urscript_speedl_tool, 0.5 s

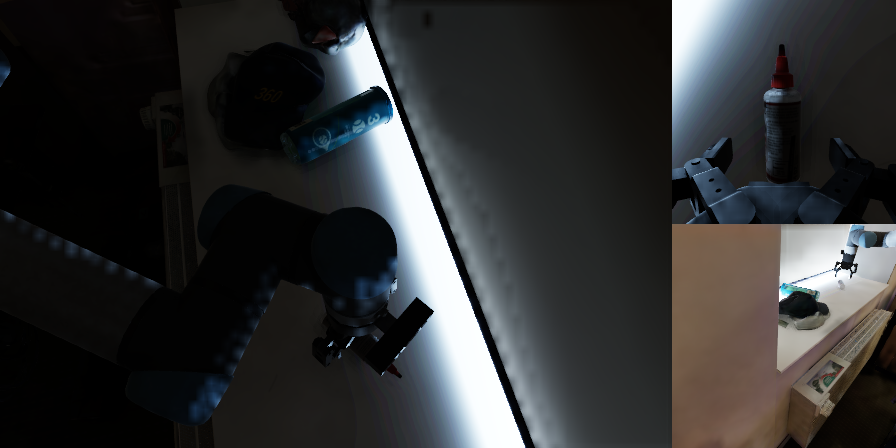R 30 634 150, 4 100 -1, -68 2 -73, 85. Camera 702, 0 89 45, 100 0 0

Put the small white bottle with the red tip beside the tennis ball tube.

speedl(in_tool([-0.004, -0.002, 0.025, -0.02, -0.02, -0.01]), a=5)
rq_move(0)
